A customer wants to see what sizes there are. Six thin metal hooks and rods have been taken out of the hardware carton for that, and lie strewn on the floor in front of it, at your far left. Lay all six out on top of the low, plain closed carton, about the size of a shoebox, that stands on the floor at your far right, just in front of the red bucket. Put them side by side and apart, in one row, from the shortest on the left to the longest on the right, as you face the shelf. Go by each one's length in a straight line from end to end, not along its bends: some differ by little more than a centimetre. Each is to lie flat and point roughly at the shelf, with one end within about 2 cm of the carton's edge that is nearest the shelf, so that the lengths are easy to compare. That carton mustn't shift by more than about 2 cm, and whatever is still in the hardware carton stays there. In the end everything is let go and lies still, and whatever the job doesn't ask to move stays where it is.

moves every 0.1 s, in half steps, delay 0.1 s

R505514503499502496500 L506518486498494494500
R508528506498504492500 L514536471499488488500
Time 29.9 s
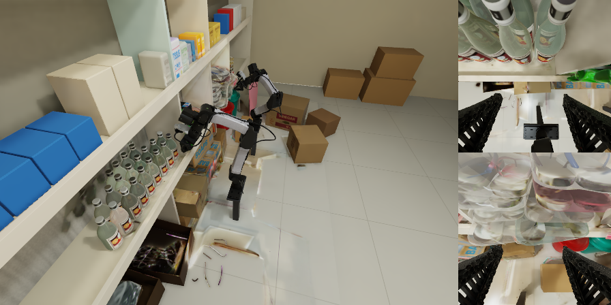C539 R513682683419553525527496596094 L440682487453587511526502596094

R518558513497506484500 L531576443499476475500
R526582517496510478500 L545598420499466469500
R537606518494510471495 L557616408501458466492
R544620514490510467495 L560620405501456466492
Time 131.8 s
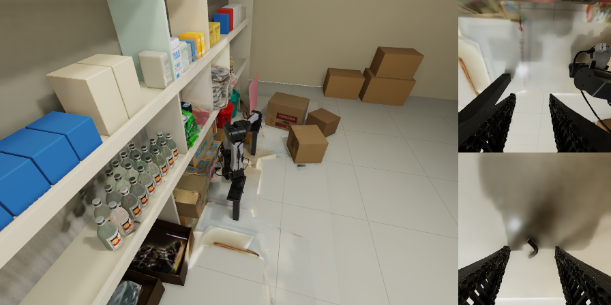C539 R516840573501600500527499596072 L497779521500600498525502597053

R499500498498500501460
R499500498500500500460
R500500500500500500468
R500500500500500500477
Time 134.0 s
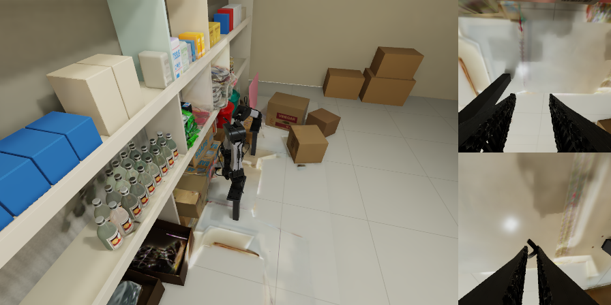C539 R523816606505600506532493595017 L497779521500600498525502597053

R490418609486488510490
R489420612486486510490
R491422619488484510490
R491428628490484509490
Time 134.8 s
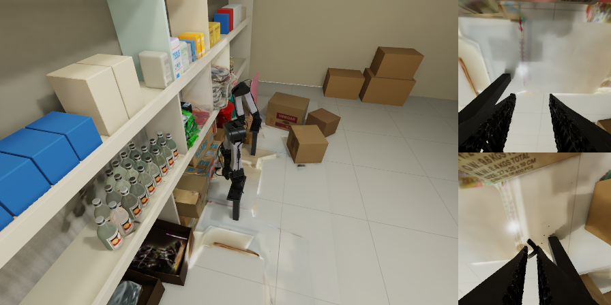C539 R524795652500600500541500591017 L497779521500600498525502597053

R515480658501462498490
R518494661500458494490
R506500663499456496490
R501506668499458498490
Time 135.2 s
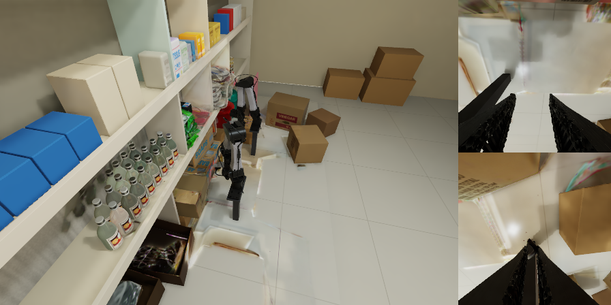C539 R525792684499600501543500590017 L497779521500600498525502597053

R508510662496462495490
R509524637496466495490
R508536612494470493490
R509548558492474494490
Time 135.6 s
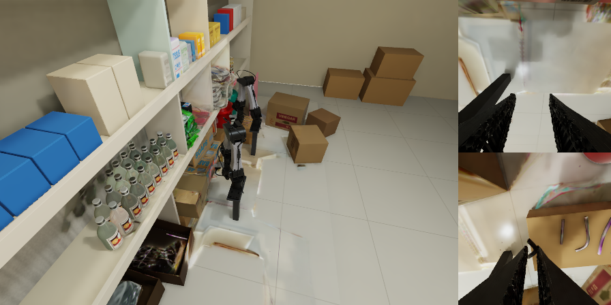C539 R525795712498600503536498593017 L497779521500600498525502597053

R508554521492478494490
R501542496494482495490
R491532498499484498490
R485514513505488503490
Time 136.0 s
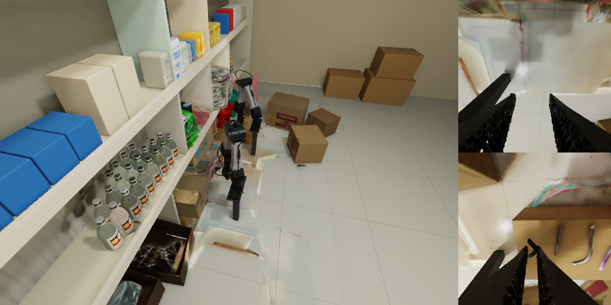C539 R528803712502600497531502595017 L497779521500600498525502597053

R483506520507490504490
R484502517507492502490
R485500513505492503490
R486500510504492501490
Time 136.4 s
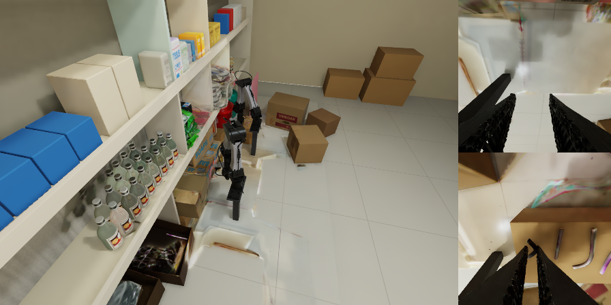C539 R528804713501600498530501595017 L497779521500600498525502597053

R488500510502492501490
R490500509502492501490
R493502506
hold
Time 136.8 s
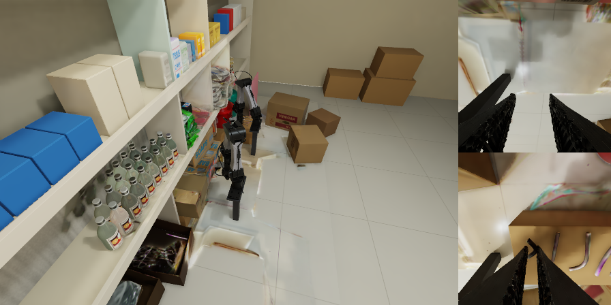C539 R526804714500600500527500596017 L497779521500600498525502597053

hold
hold
hold
hold
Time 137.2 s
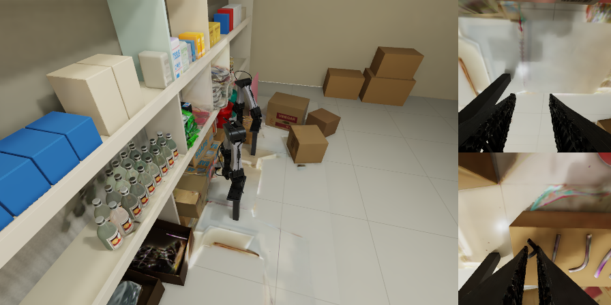C539 R526804714501600500526500596017 L497779521500600498525502597053

R498504501
R496508501
R496510501
R496510501
R496506501
R498506501
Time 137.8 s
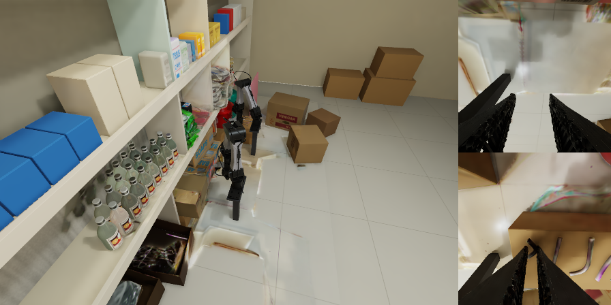C539 R526805714501600499526500597017 L497779521500600498525502597053

R498502501500502500521
R500502500500502500521
R489480518507502504518
R479458535515502508500
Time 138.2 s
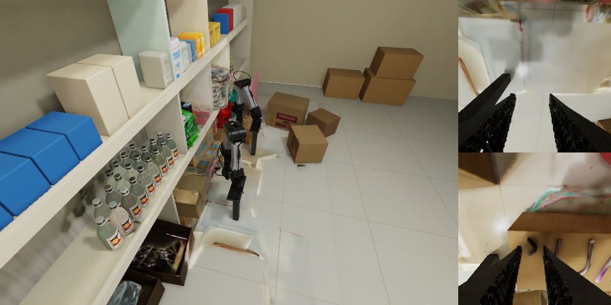C539 R525806714501600500525500597036 L497779521500600498525502597053

R483434534513502509500
R490410530512502507500
R539398526504504501511
R591398519494504495511
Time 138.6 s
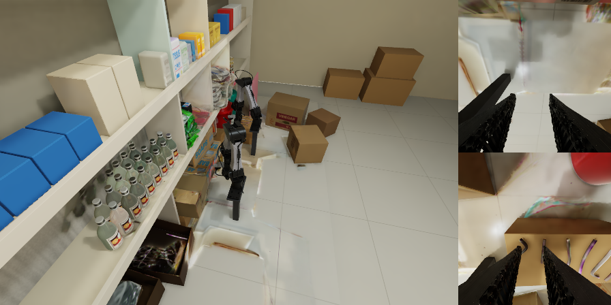C539 R522798720496600507525494597039 L497779521500600498525502597053

R639414518486504489514
R657426517482500489509
R625446507481492491505
R592456507486488494500
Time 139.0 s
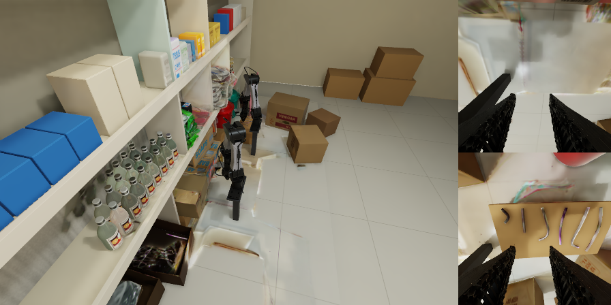C539 R543785728499600504532496595055 L497779521500600498525502597053

R548468499491488496500
R522474489493490498500
R510478491496494499500
R510476497
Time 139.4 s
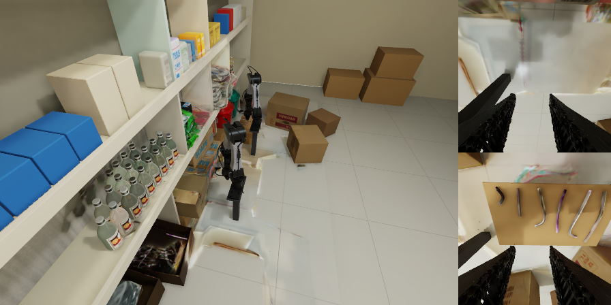C539 R548784727500600500527500596055 L497779521500600498525502597053

R509476502
R507478504
R507480504
R505488503
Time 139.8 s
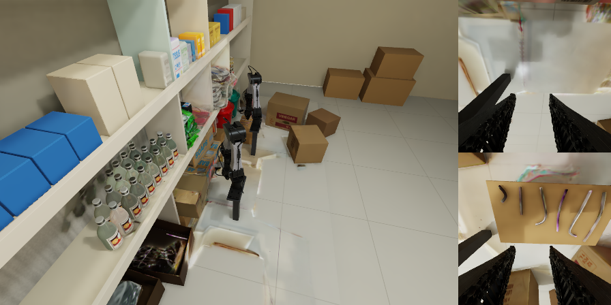C539 R549782727500600500526500597055 L497779521500600498525502597053

R504496499
hold
hold
hold
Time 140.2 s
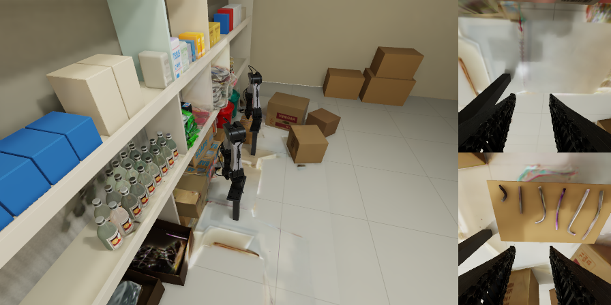C539 R549781727500600499526501597055 L497779521500600498525502597053

hold
hold
hold
hold
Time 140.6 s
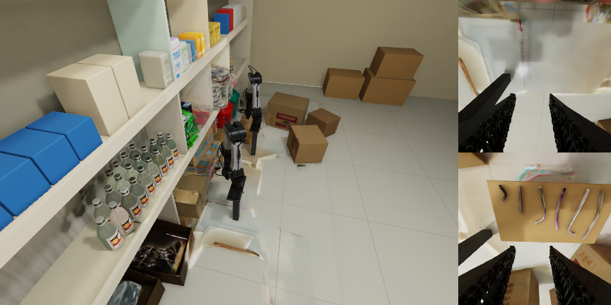C539 R549781727500600499526501597055 L497779521500600498525502597053

hold
hold
hold
hold
